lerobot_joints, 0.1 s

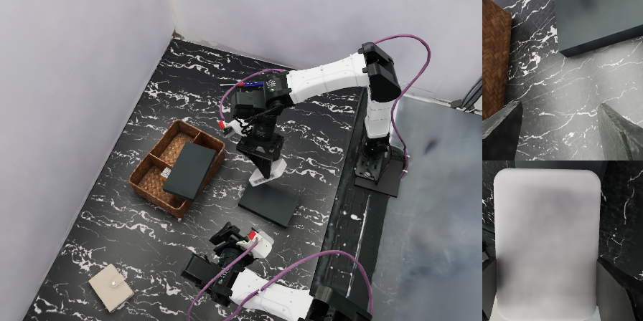R joints 22 102 80 -57 -27 29, 285 -95 130, 0 48 -88, -9 -87 -48, 67. L joints -9 94 57 -35 69 101, 306 111 129, -4 -94 -33, -85 20 -48, 56. Camera 193 420 1166, 14 -44 -89, -95 -31 0
{"right_j1.pos": 21.8, "right_j2.pos": 101.7, "right_j3.pos": 80.5, "right_j4.pos": -57.3, "right_j5.pos": -27.2, "right_j6.pos": 29.3, "right_grip.pos": 74, "left_j1.pos": -9.4, "left_j2.pos": 93.9, "left_j3.pos": 57.4, "left_j4.pos": -34.8, "left_j5.pos": 68.9, "left_j6.pos": 101.1, "left_grip.pos": 62}

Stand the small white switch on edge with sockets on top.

{"right_j1.pos": 24.6, "right_j2.pos": 110.1, "right_j3.pos": 88.7, "right_j4.pos": -55.1, "right_j5.pos": -41.1, "right_j6.pos": 18.8, "right_grip.pos": 29, "left_j1.pos": -9.3, "left_j2.pos": 94.2, "left_j3.pos": 57.8, "left_j4.pos": -35.7, "left_j5.pos": 70.8, "left_j6.pos": 100.9, "left_grip.pos": 61}
